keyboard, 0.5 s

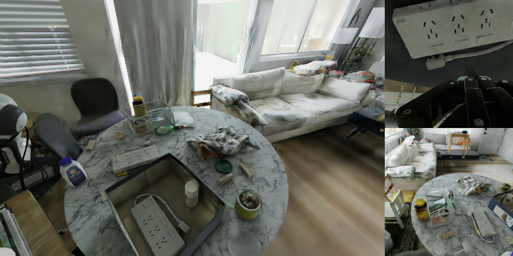R -1015 779 639, -25 89 37, -85 -2 -53, 0. Camera 597, 1 58 81, 100 -1 0

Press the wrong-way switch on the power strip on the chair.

> a3 f15 s3 x1
